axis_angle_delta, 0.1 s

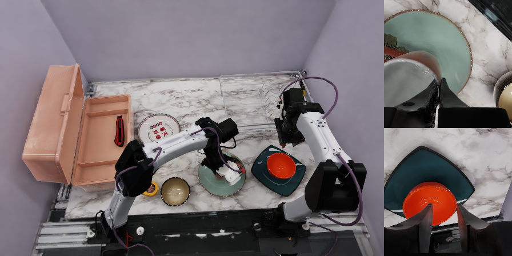R 278 -357 137, 25 -19 -95, 1 -98 20, 34. L 181 -78 103, -38 -31 -87, -61 79 -2, 6. Camera -154 17 924, 55 -1 -84, -3 -100 -1

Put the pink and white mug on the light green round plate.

right position: 0.0 0.0 0.0; gripper: 3.4
left position: 0.2 0.0 -0.2; rotation: 0.05 -0.15 0.99 0.5; gripper: 3.4
